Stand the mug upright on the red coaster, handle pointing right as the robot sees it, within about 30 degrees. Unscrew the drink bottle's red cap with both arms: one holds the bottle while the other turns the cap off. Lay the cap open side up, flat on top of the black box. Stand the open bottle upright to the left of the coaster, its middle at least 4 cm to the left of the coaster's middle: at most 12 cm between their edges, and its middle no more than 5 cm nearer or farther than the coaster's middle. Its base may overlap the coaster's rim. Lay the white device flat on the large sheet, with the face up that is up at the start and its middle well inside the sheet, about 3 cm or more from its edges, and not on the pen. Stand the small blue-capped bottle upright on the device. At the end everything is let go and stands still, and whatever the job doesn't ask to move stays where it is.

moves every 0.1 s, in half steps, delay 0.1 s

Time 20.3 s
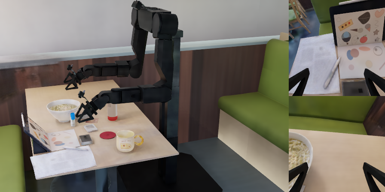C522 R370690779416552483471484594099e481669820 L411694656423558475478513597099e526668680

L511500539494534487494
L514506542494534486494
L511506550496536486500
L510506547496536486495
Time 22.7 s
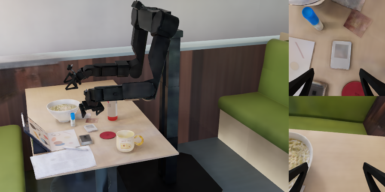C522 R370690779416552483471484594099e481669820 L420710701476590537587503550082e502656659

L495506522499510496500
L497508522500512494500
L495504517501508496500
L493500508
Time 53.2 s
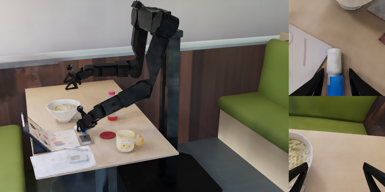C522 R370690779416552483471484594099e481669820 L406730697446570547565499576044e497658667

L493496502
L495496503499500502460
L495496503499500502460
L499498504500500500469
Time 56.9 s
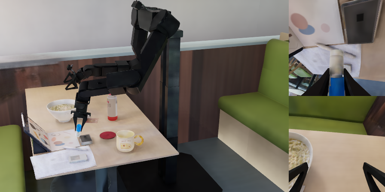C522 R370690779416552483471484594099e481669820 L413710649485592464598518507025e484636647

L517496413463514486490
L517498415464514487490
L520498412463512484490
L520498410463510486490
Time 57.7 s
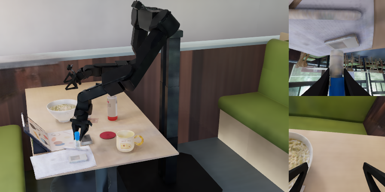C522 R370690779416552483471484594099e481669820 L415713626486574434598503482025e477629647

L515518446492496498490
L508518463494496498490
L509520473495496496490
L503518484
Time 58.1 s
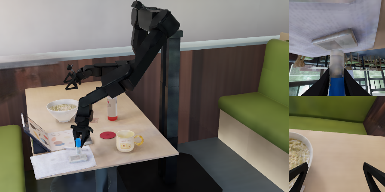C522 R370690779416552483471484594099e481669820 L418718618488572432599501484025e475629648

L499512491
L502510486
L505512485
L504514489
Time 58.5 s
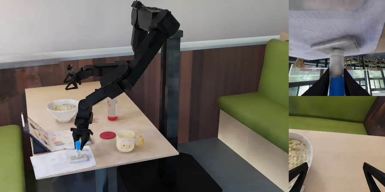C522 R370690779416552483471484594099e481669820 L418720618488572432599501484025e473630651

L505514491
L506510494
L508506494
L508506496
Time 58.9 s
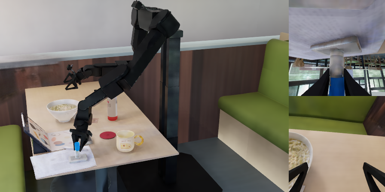C522 R370690779416552483471484594099e481669820 L416721618488571431599502484025e472630653

L508506494
L508506496
L508506494
L508506496
L508506494
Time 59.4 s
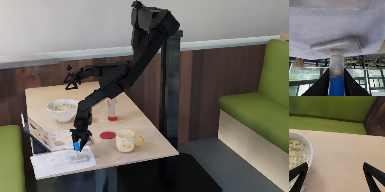C522 R370690779416552483471484594099e481669820 L416721617488571431599501484025e472630653

L508502496
L508498496
L508500496500500500531
L506500496500500500531
L505502497500500500527
L508502494500498500508
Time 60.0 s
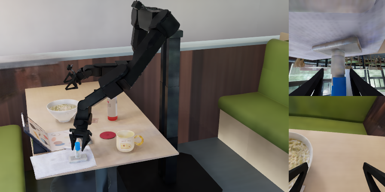C522 R370690779416552483471484594099e481669820 L416720618488572431599501483053e472630653

L508502494
L508502494
L508504496
L509474505
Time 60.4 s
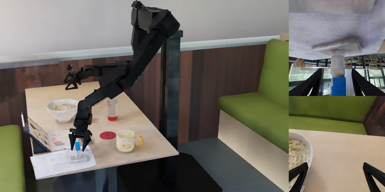C522 R370690779416552483471484594099e481669820 L416721619488571431599501483054e473630651

L510446516
L502420532507502504500
L501408549509502505500
L513426557523502505500
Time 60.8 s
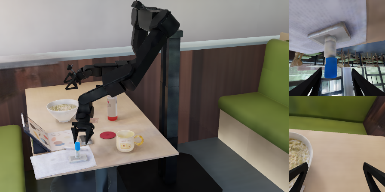C522 R370690779416552483471484594099e481669820 L421707622492571430599498486054e481628643

L529452555538498506500
L552472535537494503500
L562482524535492501500
L565492527538494499500e566480458
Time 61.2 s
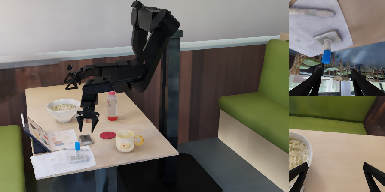C522 R370690779416552483471484594099e481669820 L430701632494587451599501490054e493627635

L562492528537494501500e562470457
L567488515532494500496
L571494522534494498500
L571496527536494499494
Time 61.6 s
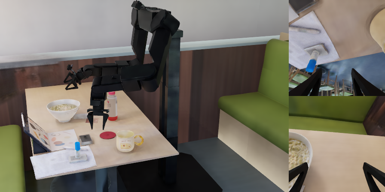C522 R370690779416552483471484594099e481669820 L444701638497597477600502496050e506623627

L564492524534494500500e554462469
L539492508519494500500e531464476
L539496502511498497500
L528494517519496500500
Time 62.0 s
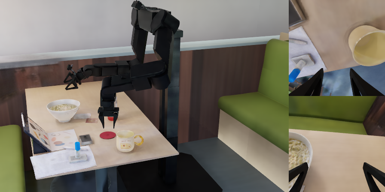C522 R370690779416552483471484594099e481669820 L454700641498600495600502501048e515618623

L532494517519498500500
L534500507515496499500
L524496503511498499500
L516494503508498501500e509478490
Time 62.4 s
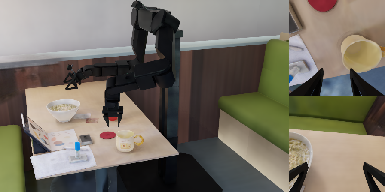C522 R370690779416552483471484594099e481669820 L460700645499600507600501502048e519615621

L513496504508498501500e507478492
L520498502507500498500
L506492500506498502500
L510494503506498500500
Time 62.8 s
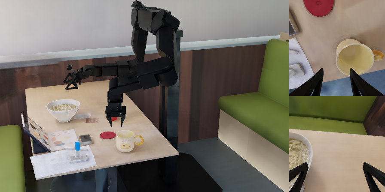C522 R370690779416552483471484594099e481669820 L463700646499599512600501504048e521613620

L508494502
L506498502
hold
hold
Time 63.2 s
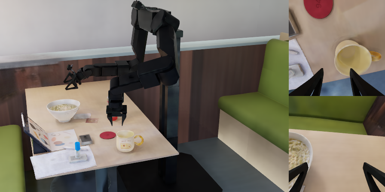C522 R370690779416552483471484594099e481669820 L464700646499599514600500504048e522613620

hold
L499526497
L497552495
L502570492
L500570506
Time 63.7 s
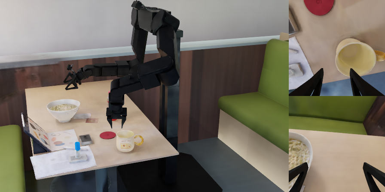C522 R370690779416552483471484594099e481669820 L464705644498599513600502505048e521614621

L498558512
L499536504
L500530500
L496532501
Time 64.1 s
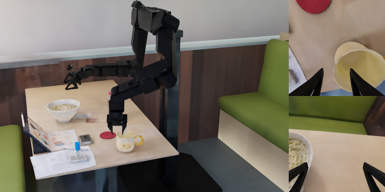C522 R370690779416552483471484594099e481669820 L464712645498599514600501505048e519618623

L496534505
L498532508
L499526504
L499524504
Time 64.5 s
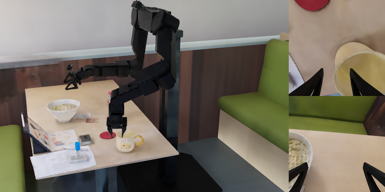C522 R370690779416552483471484594099e481669820 L464716645498599514600501505048e518619623

L498524506
L498526508
L498522506
L498516506
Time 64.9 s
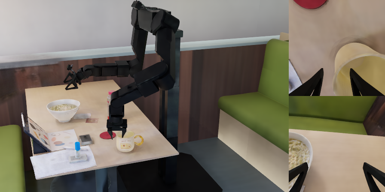C522 R370690779416552483471484594099e481669820 L464719645498599514600501505048e517621624

L499512504
L499512504
L498512506
L498510506
L498508506
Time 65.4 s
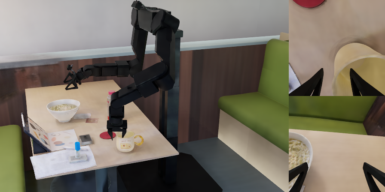C522 R370690779416552483471484594099e481669820 L464720645498599514600501505048e516621624

L499504502500500500460
L501502498500500500460
L498500499502500501466
L498500499500500500487
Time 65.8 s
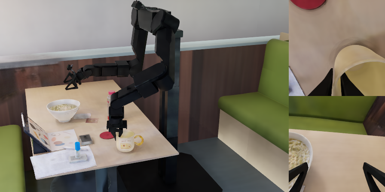C522 R370690779416552483471484594099e481669820 L464720645499599515600501505006e516622625

L499500497500500500494
L498500499500500500494
L499500497500500500494
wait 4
L500478500500494500495
L503456499500490500495
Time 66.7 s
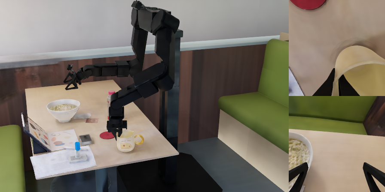C522 R370690779416552483471484594099e481669820 L464720645500599513600499506006e517622625

L494448506503476503495
L493452502501466504495
L499466504499462502495
L498470512501462503495
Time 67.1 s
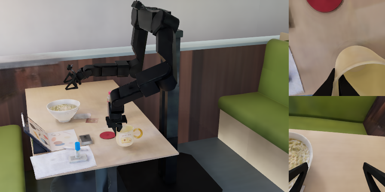C522 R370690779416552483471484594099e481669820 L463713647497599514596499529006e521622624

L491472514501462504495
L491474516501462503495
L491478520501464503495
L488482525501464503495
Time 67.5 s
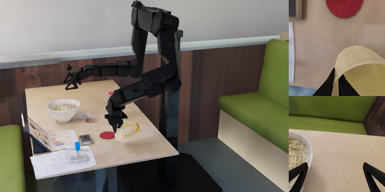C522 R370690779416552483471484594099e481669820 L461711650493599511583500555006e526625625

L487486536503464503495
L484486537503464503495
L480488548507466504495
L478486550506466506495
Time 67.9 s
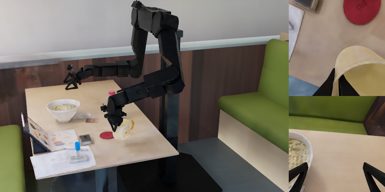C522 R370690779416552483471484594099e481669820 L459710652491599507564501577006e530628628

L481486546506464506495
L484486545507464504495
L481486546507466504495
L479484546505464506495e512546535
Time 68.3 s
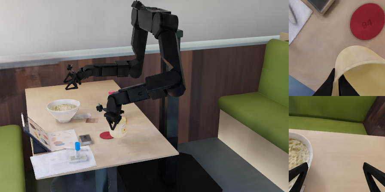C522 R370690779416552483471484594099e481669820 L456710657489599503539501592006e532635633

L479482546505464506495e511546539
L479484546506464506495
L479484539505464506495
L478484535503464505495
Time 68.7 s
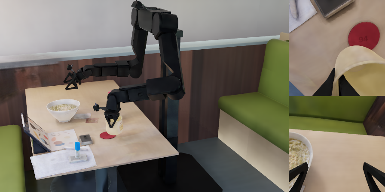C522 R370690779416552483471484594099e481669820 L454710663488599500511501599006e532644640

L479490539505464506495
L479492539504464508495
L483498534503464505495e485530533
L485502533503464503495e482524530
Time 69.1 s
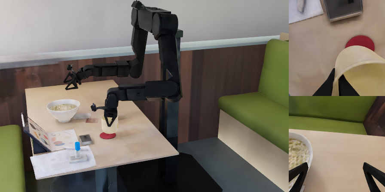C522 R370690779416552483471484594099e481669820 L451711668487599497481501598006e531651647

L488512524501482503495
L483516520503496505495
L492520506
L494516498
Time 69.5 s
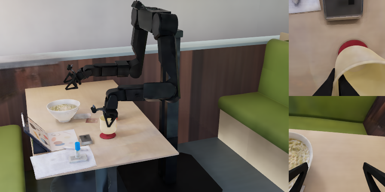C522 R370690779416552483471484594099e481669820 L450715671487599496474500596006e529654651

L495510503e490496493
L494510506e490494493
L492506499
L492506491
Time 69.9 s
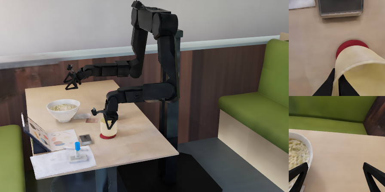C522 R370690779416552483471484594099e481669820 L450718673487599496475500597006e528655652

L492504491
L494500494
L492498493
L492498493
L494498494
L494498494
L494498494
L494498494
L494498494
R521492492501486496500 L494496494
R540482486502474492500 L494496494
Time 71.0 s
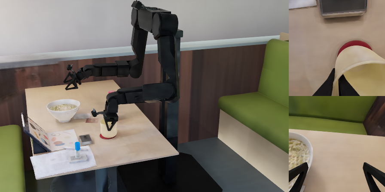C522 R371690777418554480467485593099e481668822 L450719672487599496475501597006e528655652

R549468491504468495494 L494496494501498503535
R557474491504466493494 L494496494501498503535
R561476486504466493494 L496466494502498501527
R560472483502466494500 L494434494501498503507
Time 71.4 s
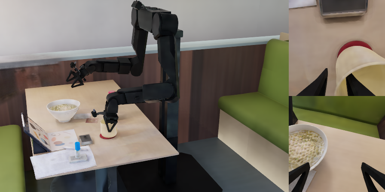C522 R381685774428559462446486583092e482666831 L451719672489599497473500596038e528654651

R557476485502468494495 L487410506501504515500
R553480485504468493500 L490404505500508521500e515468459
R539488489504478495500 L501430504499508516500e512470462
R540488487504478495500 L513454525499514523500
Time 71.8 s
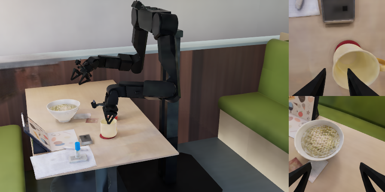C522 R390680771440562450429488570087e482662839 L450705674481598498475497597038e531652648

R557488480503470490500 L514466549502516532500
R561486480504464493493 L536480566506518533500
R560486481504464493493 L541490561504518533500
R562490478503466490493 L537490556502518532500
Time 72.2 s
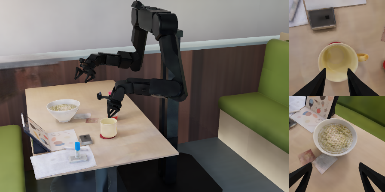C522 R400678767457566439415493552079e480659844 L452702685458590504487490599038e539651649

R558488475502466492500 L532488556502518534500
R555486473502466492495 L534490557502516534513
R555486473504464493500 L541496563505518531513
R547482471510474495495 L539496563505518531518
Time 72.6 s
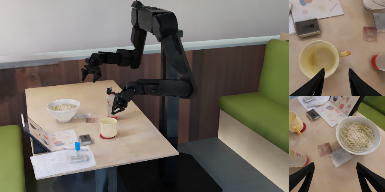C522 R414677762479570432405500530074e477656848 L455701696436576512501486599050e550651652

R545480470514484494500 L536494558502518532512
R554480463519492493500 L539498556501518530517
R553480460527500494500 L541504557501516530512
R556476451525502493500 L539510555502516528517
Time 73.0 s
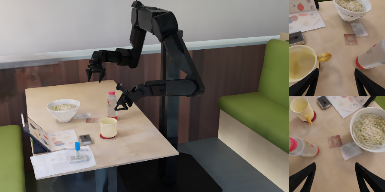C522 R423678759487584448404502527070e472656846 L459697708419555521516487598070e557650654

R557474447523500495500e459510458 L540512559502516526511
R553480452525502495500e420482481 L538512558504516528517
R552482462530498497500 L536514564504516528512
R550486470532498498500 L536526564504516528515
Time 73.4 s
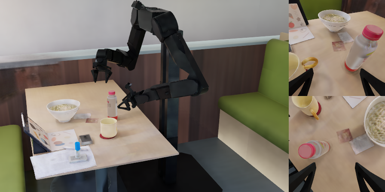C522 R435675750493593464406506534070e459653838 L465698719412535531530492595090e560651657

R548490473534496498500e283360450 L533532561504516528509
R535494482521492498500e353396449 L525534535500510513506
R534496486521492498500 L516538522501508511500e499514523
R533500489523500495500 L510528516502508520500e493516521
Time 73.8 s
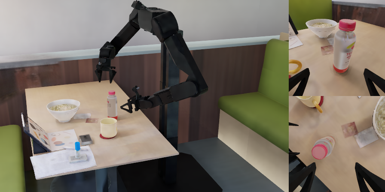C522 R440675747495598482407502538070e430635830 L470702728411518541541495591099e559654662

R536498480518496497500e420430407 L508540515501506515500
R521490475510494501500 L504532508499506510500
R519494485511494499500 L497524503498504506500
R516498488508500496500 L498516506500502506500
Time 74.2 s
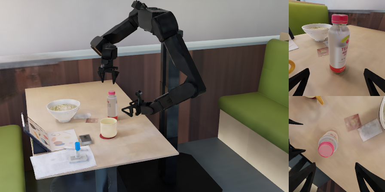C522 R446675744498600492407501538070e419625817 L471708729411511543543498590099e558656664

R512498489508498501500 L498516506500502506500
R508496488506500500500e475466452 L498516506501504504500
R512498489509498499500 L497514503
R508494488508498501500 L497512503498502506500
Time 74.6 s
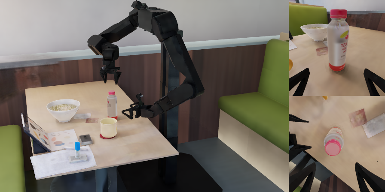C522 R449674743500600498408501538070e416621810 L471711729411508545545498589099e556658665

R506498489 L498508506
R499500496e486474477 L498504508
R494500498e490478486 L496498505
R490496497 L495496503
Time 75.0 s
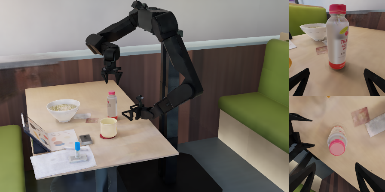C522 R450675742501600501408500538070e414619805 L471713729411507545545499589099e555658666

R497496495 L495496503
R497496495 L496494505
R497498497 L496496505
R497498497 L499496504
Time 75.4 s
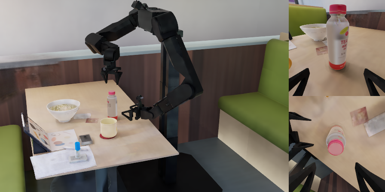C522 R450675742500600501407500538070e414618805 L471713730411507545545500589099e555658666

R497498497 L497496501
hold
hold
hold
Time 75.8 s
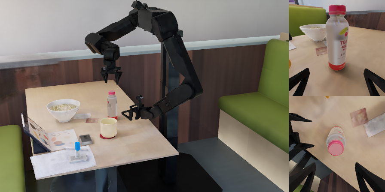C522 R450674742500600500407500537070e413617804 L471713730411507545545500589099e554659667

hold
R498516499 L477500512
R499532497 L455502523
R502544501 L433500533
R508550502e500502485 L432506537
